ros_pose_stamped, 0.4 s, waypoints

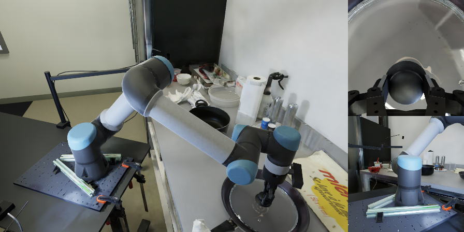R 365 -671 73, 0 -1 -100, -94 -35 0, 42. Camera -227 -762 746, 61 58 -54, 69 -72 0
pose: {position: {x: 0.3653, y: -0.6714, z: 0.0728}, orientation: {x: 0.822, y: -0.569, z: 0.005, w: 0.004}}
gripper: {position: 0.0425}

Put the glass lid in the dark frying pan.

pose: {position: {x: 0.3622, y: -0.6704, z: 0.0660}, orientation: {x: 0.821, y: -0.570, z: 0.001, w: 0.003}}
gripper: {position: 0.0023}
